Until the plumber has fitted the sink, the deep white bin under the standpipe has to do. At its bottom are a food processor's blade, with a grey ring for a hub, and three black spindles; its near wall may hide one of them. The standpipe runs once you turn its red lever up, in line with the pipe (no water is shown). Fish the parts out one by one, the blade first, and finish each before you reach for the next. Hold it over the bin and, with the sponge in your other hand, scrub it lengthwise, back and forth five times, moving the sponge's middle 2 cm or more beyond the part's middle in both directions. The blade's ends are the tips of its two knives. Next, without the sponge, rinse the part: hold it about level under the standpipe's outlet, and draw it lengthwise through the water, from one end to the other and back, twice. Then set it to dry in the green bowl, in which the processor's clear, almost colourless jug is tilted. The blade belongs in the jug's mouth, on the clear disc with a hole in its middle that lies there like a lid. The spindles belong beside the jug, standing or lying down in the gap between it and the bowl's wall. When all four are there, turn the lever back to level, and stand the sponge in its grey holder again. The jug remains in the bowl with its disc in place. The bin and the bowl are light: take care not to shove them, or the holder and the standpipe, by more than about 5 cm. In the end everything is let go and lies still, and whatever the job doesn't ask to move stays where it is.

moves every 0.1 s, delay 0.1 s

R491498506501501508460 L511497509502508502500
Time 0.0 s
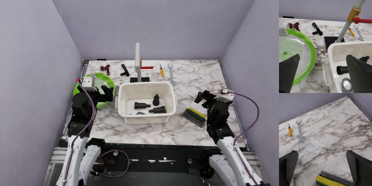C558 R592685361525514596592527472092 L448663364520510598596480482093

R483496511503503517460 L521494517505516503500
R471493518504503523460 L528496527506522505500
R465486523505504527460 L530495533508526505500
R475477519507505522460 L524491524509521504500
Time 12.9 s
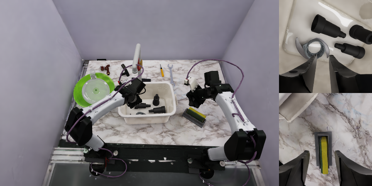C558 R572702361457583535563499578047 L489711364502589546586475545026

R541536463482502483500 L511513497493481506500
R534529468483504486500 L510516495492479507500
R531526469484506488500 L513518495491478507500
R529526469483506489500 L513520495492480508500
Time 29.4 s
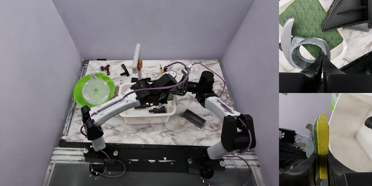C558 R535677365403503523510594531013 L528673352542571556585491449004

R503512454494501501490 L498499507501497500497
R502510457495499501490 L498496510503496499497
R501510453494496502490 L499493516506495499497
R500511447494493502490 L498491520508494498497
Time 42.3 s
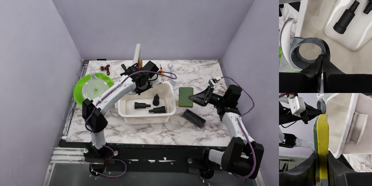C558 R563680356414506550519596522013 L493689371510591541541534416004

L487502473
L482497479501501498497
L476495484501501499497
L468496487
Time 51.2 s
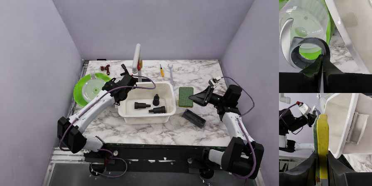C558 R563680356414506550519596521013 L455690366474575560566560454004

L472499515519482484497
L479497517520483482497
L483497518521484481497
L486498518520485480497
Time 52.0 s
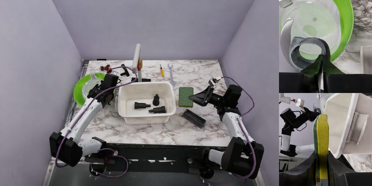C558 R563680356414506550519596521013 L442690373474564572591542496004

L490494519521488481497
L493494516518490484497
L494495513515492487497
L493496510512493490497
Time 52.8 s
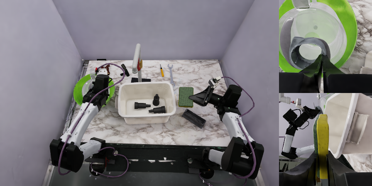C558 R563680356414506550519596521013 L436691378473555579596519520004

L495497505507497497497
L496497504506498498497
L497498503505499498497
L497498503505499498497
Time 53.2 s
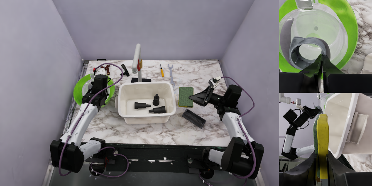C558 R563680356414506550519596521013 L436691378473554579596517521004

L496498502505499499497
L497497502505499499497
L498496502504499499497
L499496503
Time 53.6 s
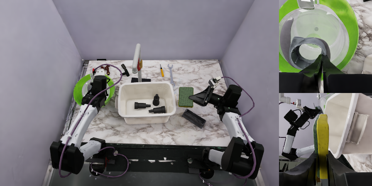C558 R563680356414506550519596521013 L435691378473552581596515523004

L499499502
hold
L500502499
L500502499
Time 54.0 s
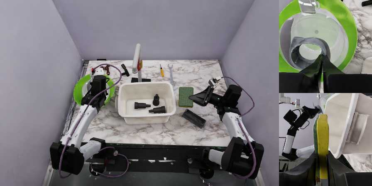C558 R563680356414506550519596521013 L435690379473550582596514523004

L500502499
L500502499
L500502499
L500502499
L500502499
L500502499
L500502499
L500502499
L500502499
L500502499
L500502499
L500502499
L500508503500501500497
L501514507502501500497
L500519510
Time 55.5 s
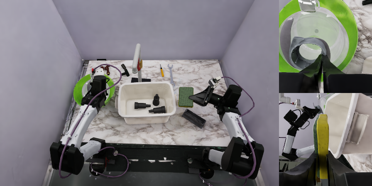C558 R563680356414506550519596521013 L435691378473551581596514523004

L499515513504501500497
L498508515505501500497
L499499514506501500497
L500498512505501500497
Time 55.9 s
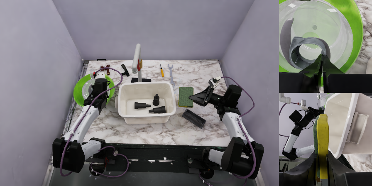C558 R563680356414506551519596521013 L434699380472552581596514524004

L500500509504501500497
L499503508503501501497
L498504508
L498505506501501501497
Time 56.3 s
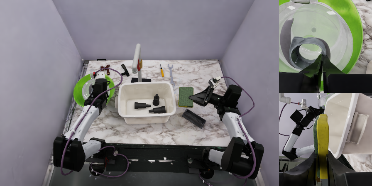C558 R563680356414506551519596521013 L434700381472551581596513524004

L498506504499501501497
L498505503
L499504502
L499504502
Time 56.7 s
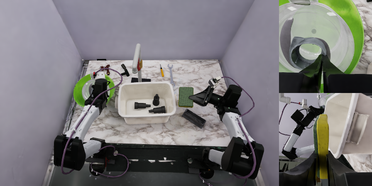C558 R563680356414506551519596521013 L433701382472551582596513525004

L499504502
L499504502
L499504502
L500504501
L500503500
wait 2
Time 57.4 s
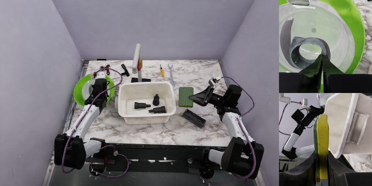C558 R563680356414506551519596521013 L433701382473551581596514524004

hold
hold
L500500500500500500521
L500500500501500500521
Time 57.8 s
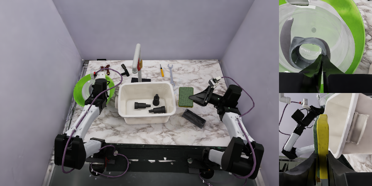C558 R563680356414506551519596521013 L433701382473551581596514523005

L500494491497499501518
L500484483495498501500
L510467476495504503500
L519452471496509505500
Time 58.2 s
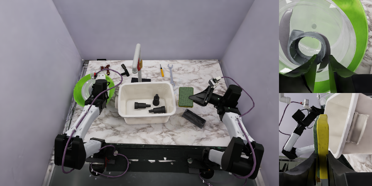C558 R563680356414506551519596521013 L433703380472555579596516522023

L532448473498517506500
L536454475499521507500
L523472481498515507500
L523481482496517508500
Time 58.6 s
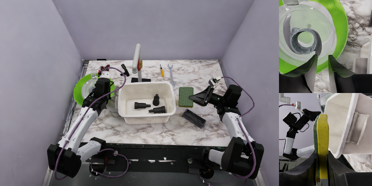C558 R563680356414506551519596521013 L442691374484555582598520506023

L527481482496519508500
L536477482498524508509
L541476481499527507509
L539479481498527507513
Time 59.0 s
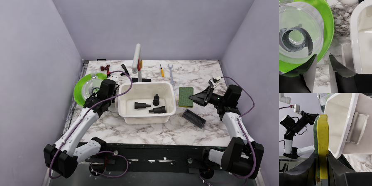C558 R563680356414506551519596521013 L453689369497559580594528482031

L538481481498527507508
L540484484497527507512
L542489486497528508508
L543496490495527509512
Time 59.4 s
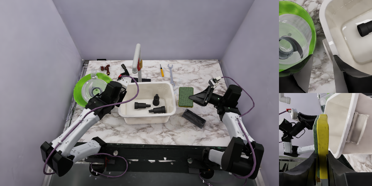C558 R563680356414506551519596521013 L464688364514563576584533457045

L544500493495527509508
L544504498494527509512
L544506501493527508508
L543510505493526508508
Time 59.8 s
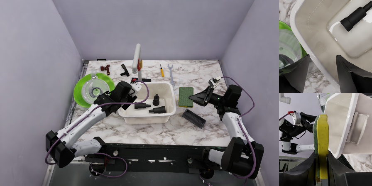C558 R563680356414506551519596521013 L476694363524572565567536435058

L543513507493526507500
L534506505496521504500
L533507506496521502500
L534508507496521502500
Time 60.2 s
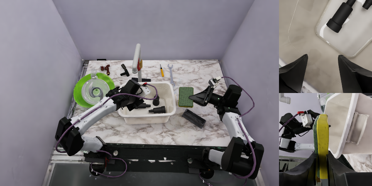C558 R563680356414506551519596521013 L483703364527581552551534421061

L532503508498518500500
L531511508495520501500
L530515507494521501500
L527508507496518500500
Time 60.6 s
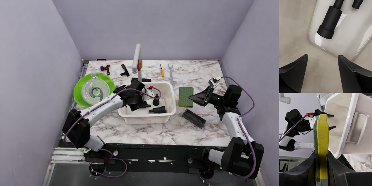C558 R563680356414506551519596521013 L489711365530587540535529411061

L524510509495517499500
L520507509495516499500
L519505512495515498500
L516502510497512498500
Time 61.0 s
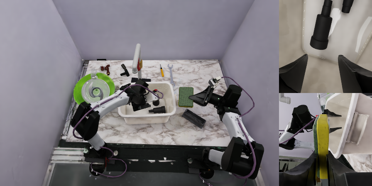C558 R563680356414506551519596521013 L494719367531591527521522405061

L513501507497510498500
L512497507497509497500
L511496508497508497500
L510497508497507498500
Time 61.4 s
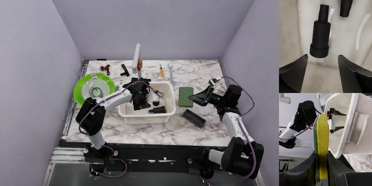C558 R563680356414506551519596521013 L496723369533592520512517402061

L508498505497506499500
L508497503497506499500
L507497503497506499500
L507496502497505499500
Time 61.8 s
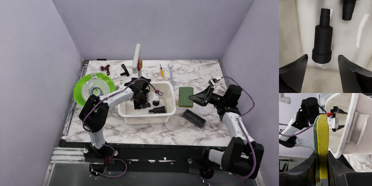C558 R563680356414506551519596521013 L497726370533593516508515401061

L506494502497504498500
L506492500498503498500
L505490500499502498500
L505489500
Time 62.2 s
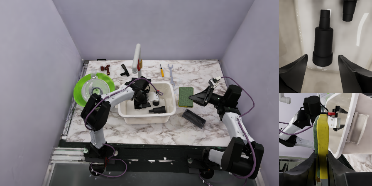C558 R563680356414506551519596521013 L497727371533593514506513401061

L505489499
L505489499
L505490499
L503493499
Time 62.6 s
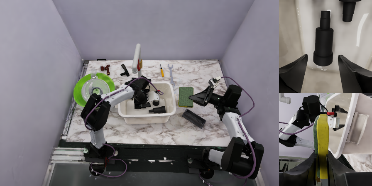C558 R563680356414506551519596521013 L498726371534593514505513401061

L502497498
L501499498
hold
hold
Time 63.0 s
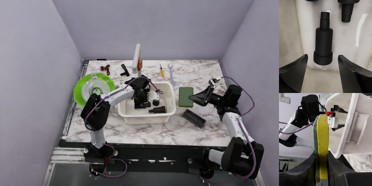C558 R563680356414506551519596521013 L498725371535593513505512401061

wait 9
L504506504502500499500
L508513506503500499500
L507512506503500499500
L506520504
L504526500
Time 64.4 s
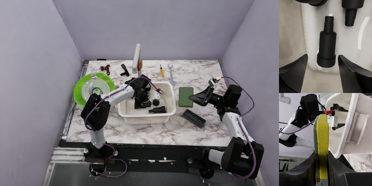C558 R563680356414506551519596521013 L500725373538591516505515401061

L503530498
L500529496497500503500
L498527495497500503500
L497525495497499503500
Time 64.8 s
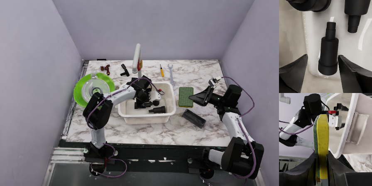C558 R563680356414506551519596521013 L502728374538591516505516401061

L497525494497499503500
L497526493497500504500
L496526491496500504500
L495524491496500504500
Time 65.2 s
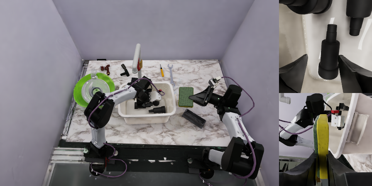C558 R563680356414506551519596521013 L502730375538591516504516401061

L494522491497499504500
L494519491497499504500
L494519491497499504500
L495517492497499504500
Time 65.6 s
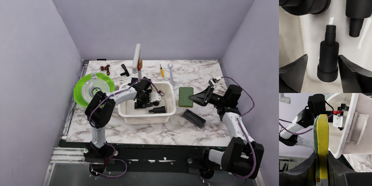C558 R563680356414506551519596521013 L502732375538591516504515401061

L495518492497499504500
L495516493497499503500
L495510495498499502500
L497503499
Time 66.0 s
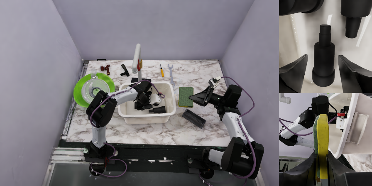C558 R563680356414506551519596521013 L501736372535593513503512401061

L500498502
L500498502
L500498501
L500498501
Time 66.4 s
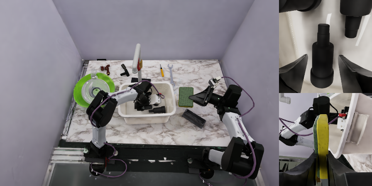C558 R563680356414506551519596521013 L501737372535593513504512401061

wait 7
L500499500500500500460
L500499500500500500460
L495488495499499501460
L490478491497497502463
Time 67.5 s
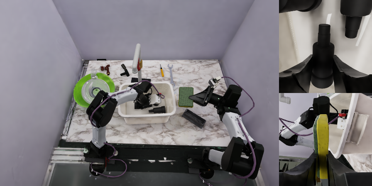C558 R563680356414506551519596521013 L501737372535593513504512401037

L495465487496491499463
L503452486497485495463
L509453491499485493490
L517452491499482490490
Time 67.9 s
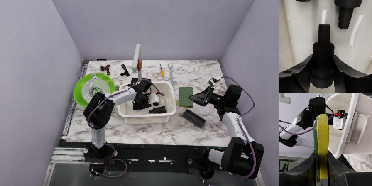C558 R563680356414506551519596521013 L500729369535593513514508401037

L521456488498479489490
L524457487497476488490
L526454488497475487490
L527452492497475486490
